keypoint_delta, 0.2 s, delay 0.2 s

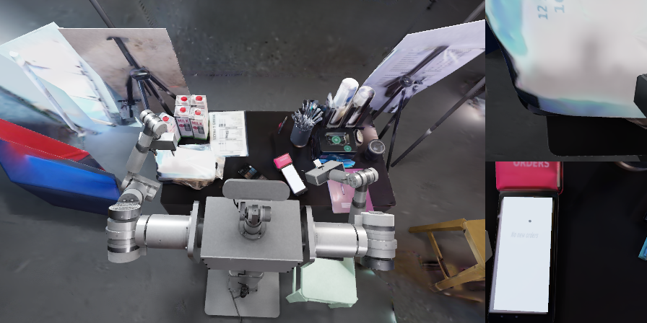R 351 1169 599, -32 76 56, 88 1 48, 80. L -363 1168 673, 0 100 1, 100 0 -2, 80. Camera 1310, 2 88 48, 100 -2 0

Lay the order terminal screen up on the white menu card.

R454560497471455524472484516 L500500500
